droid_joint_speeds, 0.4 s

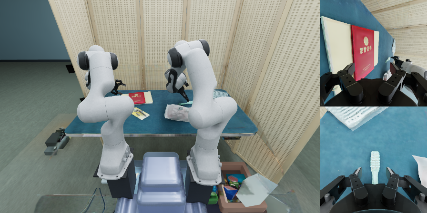R joints 33 37 -23 -110 -34 140 70, 630 -208 53, 16 -54 -83, -96 -30 1, 60. L joints 21 48 10 -85 -67 96 1, 663 375 112, 23 -85 -48, 11 -46 88, 85. Camera -593 -40 728, 85 5 -53, 6 -100 0

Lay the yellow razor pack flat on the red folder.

[0.00, 0.00, 0.00, 0.00, 0.00, 0.00, 0.00, 0.29, -0.85, -0.99, 0.19, -1.34, 0.40, 1.41, -0.89, 0.47]
